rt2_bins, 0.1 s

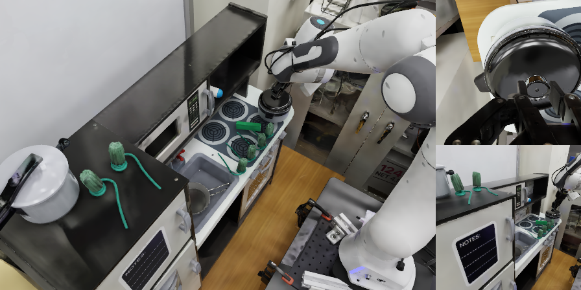R 483 -336 100, 26 -4 -97, 17 99 0, 30. Camera 215 506 964, 31 -50 -81, -85 -53 0

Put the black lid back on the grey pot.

0 128 128 128 128 128 128 255
